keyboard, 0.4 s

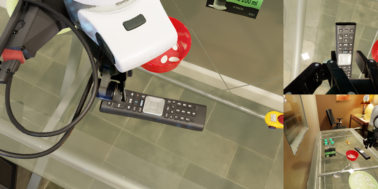R -33 438 244, 2 100 0, 23 0 97, 39. Camera 553, 0 89 45, 100 0 0

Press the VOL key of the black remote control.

> f2 z48
